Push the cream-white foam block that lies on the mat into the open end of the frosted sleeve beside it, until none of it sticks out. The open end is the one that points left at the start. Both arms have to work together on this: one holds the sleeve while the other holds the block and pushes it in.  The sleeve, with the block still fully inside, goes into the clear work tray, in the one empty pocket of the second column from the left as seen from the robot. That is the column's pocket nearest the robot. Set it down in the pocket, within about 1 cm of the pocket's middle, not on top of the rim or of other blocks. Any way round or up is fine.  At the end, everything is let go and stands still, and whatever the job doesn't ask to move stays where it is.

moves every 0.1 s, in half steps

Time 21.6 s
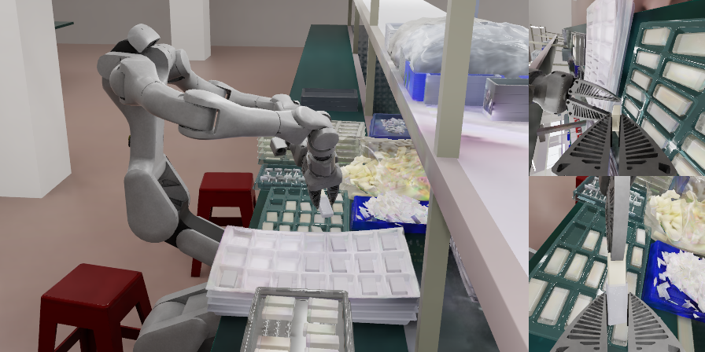C519 R546669681510583555597479515034e462588595 L541661695524548416486587546012e458607820

L501504494
L505504489
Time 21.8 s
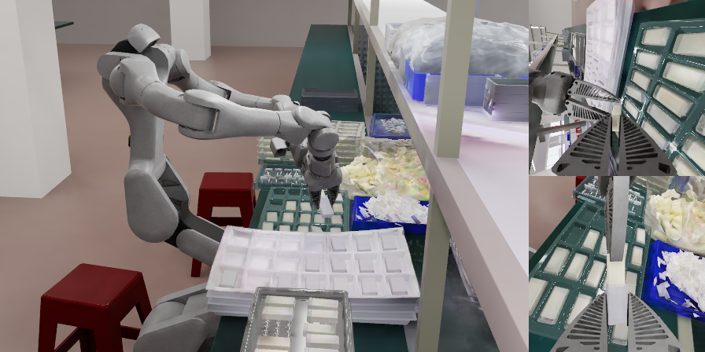C519 R546669681510583555597479515034e462588595 L541661695524548416486588546012e458608820

L507506487
L507508485
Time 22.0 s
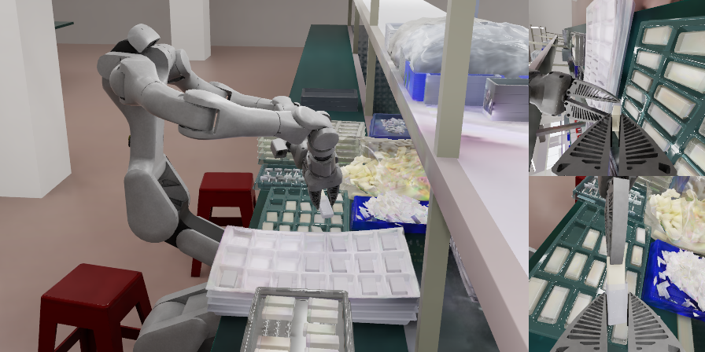C519 R546669680510583554597479515034e461588595 L542662693524548416486588546012e459608819

L507508485
L509508485
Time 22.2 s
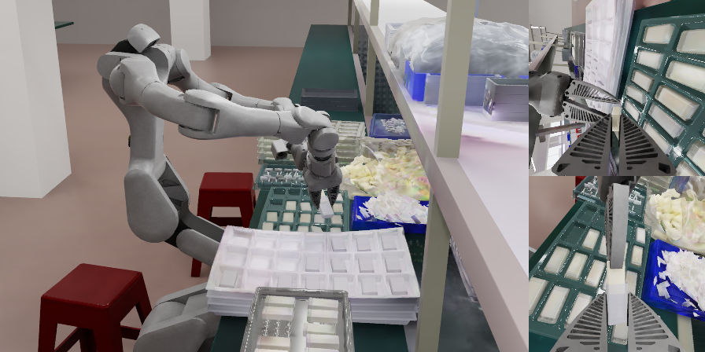C519 R546670680510583554597479515034e461588595 L542663692524548416486588546012e460609818

L509508485
L507508485
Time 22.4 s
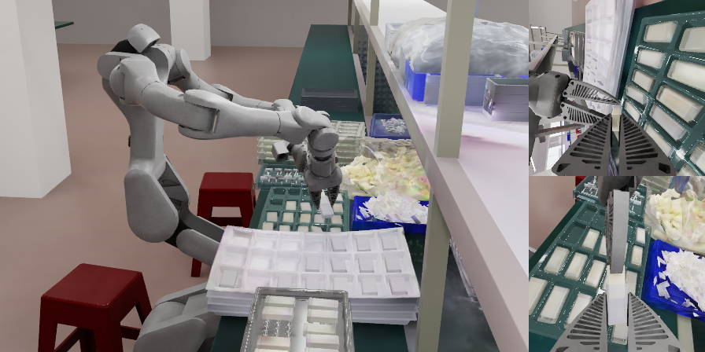C519 R546669680510583554596478515034e461588595 L542664690524548416486588546012e460610817

L507508487
L505506491500498500514
